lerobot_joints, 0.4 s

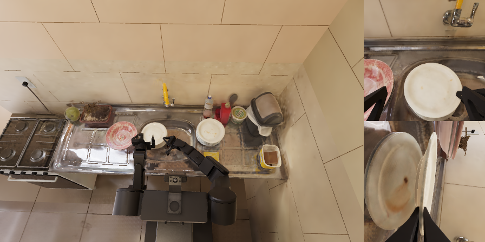R joints -34 8 59 -63 62 2 -16, 498 116 17, 46 85 -25, 10 23 97, 5. L joints 3 -6 2 121 6 1 -55, 441 226 173, 93 -1 -37, -1 -100 -1, 99. Camera -90 -38 1305, 50 2 -87, 2 -100 -1
{"right_j1.pos": -34.0, "right_j2.pos": 7.5, "right_j3.pos": 59.1, "right_j4.pos": -63.1, "right_j5.pos": 61.9, "right_j6.pos": 1.8, "right_j7.pos": -15.9, "right_grip.pos": 5, "left_j1.pos": 2.7, "left_j2.pos": -5.9, "left_j3.pos": 1.8, "left_j4.pos": 120.5, "left_j5.pos": 5.6, "left_j6.pos": 1.2, "left_j7.pos": -54.8, "left_grip.pos": 99}

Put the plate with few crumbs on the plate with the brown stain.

{"right_j1.pos": -33.8, "right_j2.pos": 6.0, "right_j3.pos": 59.4, "right_j4.pos": -57.9, "right_j5.pos": 63.3, "right_j6.pos": -2.2, "right_j7.pos": -17.0, "right_grip.pos": 0, "left_j1.pos": 2.7, "left_j2.pos": -5.9, "left_j3.pos": 1.8, "left_j4.pos": 120.5, "left_j5.pos": 5.6, "left_j6.pos": 1.2, "left_j7.pos": -54.8, "left_grip.pos": 99}
